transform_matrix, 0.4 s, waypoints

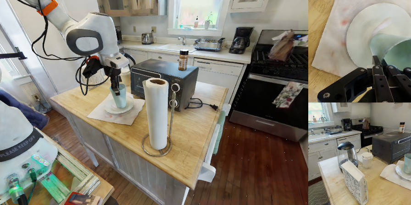R 399 -71 122, 8 9 -99, 75 65 12, 4. Camera 8 -539 448, 70 43 -56, 51 -86 -2
matrix: -0.659 0.748 0.084 0.399 0.752 0.653 0.088 -0.071 0.011 0.121 -0.993 0.122; gripper: 0.004

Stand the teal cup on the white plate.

matrix: -0.653 0.752 0.093 0.402 0.757 0.648 0.085 -0.072 0.004 0.126 -0.992 0.117; gripper: 0.036
